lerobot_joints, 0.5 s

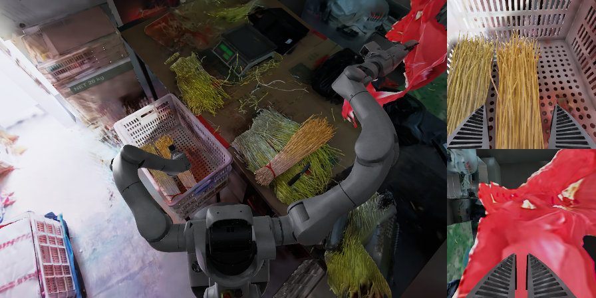R joints 102 -45 -163 -79 65 -62 -22, 635 -766 544, 50 -87 -4, -2 -5 100, 15. L joints -46 36 151 -110 -154 -39 44, 552 296 -161, 49 28 -83, 49 -87 0, 101. Camera -95 23 1179, 46 -2 -89, -6 -100 -1
{"right_j1.pos": 102.1, "right_j2.pos": -44.7, "right_j3.pos": -163.1, "right_j4.pos": -79.4, "right_j5.pos": 64.6, "right_j6.pos": -62.3, "right_j7.pos": -21.6, "right_grip.pos": 13, "left_j1.pos": -46.5, "left_j2.pos": 35.9, "left_j3.pos": 151.0, "left_j4.pos": -110.2, "left_j5.pos": -153.9, "left_j6.pos": -39.5, "left_j7.pos": 44.1, "left_grip.pos": 84}

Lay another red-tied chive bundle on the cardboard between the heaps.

{"right_j1.pos": 102.1, "right_j2.pos": -44.7, "right_j3.pos": -163.1, "right_j4.pos": -79.4, "right_j5.pos": 64.6, "right_j6.pos": -62.3, "right_j7.pos": -21.6, "right_grip.pos": 11, "left_j1.pos": -34.0, "left_j2.pos": 31.4, "left_j3.pos": 147.8, "left_j4.pos": -97.3, "left_j5.pos": -155.5, "left_j6.pos": -41.1, "left_j7.pos": 39.6, "left_grip.pos": 85}
